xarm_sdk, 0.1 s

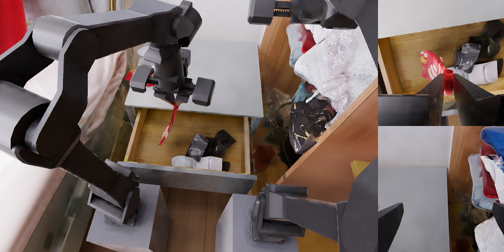R 353 -159 615, 77 -1 -64, -1 -100 1, 86. L 254 72 426, 12 -4 -99, -16 -99 2, 7. Camera -108 0 879, 55 6 -84, 11 -99 0
right.set_servo_cartesian([352.5, -158.6, 615.0, 179.3, -50.1, 0.2])
right.set_gripper_position(849)
left.set_servo_cartesian([254.4, 72.5, 425.9, 179.1, -7.4, -9.4])
left.set_gripper_position(67)

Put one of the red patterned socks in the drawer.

right.set_servo_cartesian([352.5, -158.6, 614.9, 179.3, -50.1, 0.2])
right.set_gripper_position(847)
left.set_servo_cartesian([271.5, 72.1, 354.6, 179.6, -2.3, -9.4])
left.set_gripper_position(0)
